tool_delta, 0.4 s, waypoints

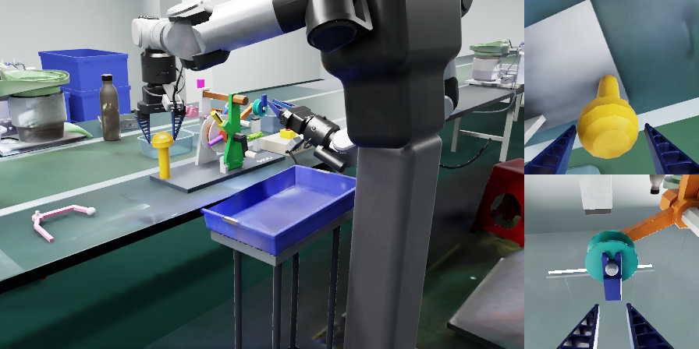R 33 286 1497, -73 -27 62, -64 0 -76, 28. L -269 347 1286, 0 100 0, -87 0 -49, 69. Camera 473, 0 33 94, 100 -1 0

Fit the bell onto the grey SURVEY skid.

R500500500500500500501 L501498500501500490486
